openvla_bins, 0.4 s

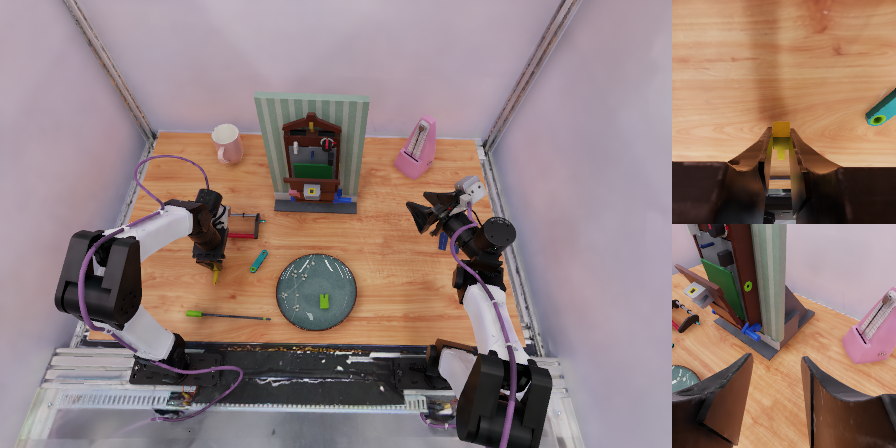R 190 -55 803, -58 -73 36, 81 -50 31, 44. L -320 110 954, -2 40 92, 100 4 0, 15. Camera 917, 2 -50 -86

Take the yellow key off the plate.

128 128 128 128 128 128 135 128 129 131 128 128 128 0
